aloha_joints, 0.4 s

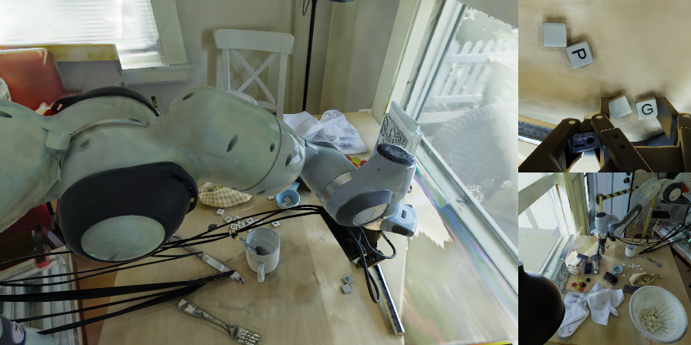R joints -12 61 4 -71 -5 132 4, 733 -119 10, 0 1 -100, 18 98 1, 49. Camera 322 -356 694, 36 64 -68, 86 -51 -2
[-0.213, 1.064, 0.062, -1.237, -0.087, 2.299, 0.074, 0.56]

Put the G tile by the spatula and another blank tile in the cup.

[-0.211, 1.055, 0.062, -1.246, -0.087, 2.301, 0.076, 0.00]
